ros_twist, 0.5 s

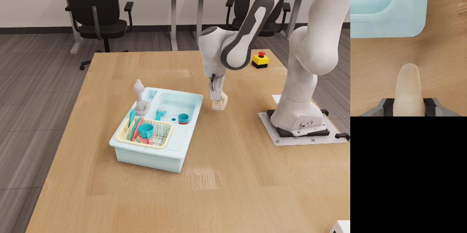R 292 -73 115, -24 6 -97, -32 -95 2, 28. Camera 558 884 742, -6 -79 -61, -100 7 1

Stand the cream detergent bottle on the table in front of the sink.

twist: {linear: {x: -0.001, y: 0.000, z: -0.041}, angular: {x: -0.01, y: 0.00, z: 0.00}}
gripper: {position: 0.024}
